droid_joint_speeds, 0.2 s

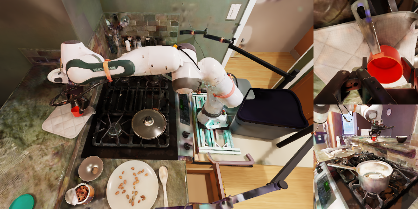R joints 29 39 -34 -66 44 110 -72, 776 178 215, 19 36 -91, -89 45 -1, 54. Camera 335 584 878, 3 -57 -82, -100 -6 0

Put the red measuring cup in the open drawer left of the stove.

[0.21, -0.48, -0.06, -0.51, -0.22, 0.09, 0.00, 0.84]
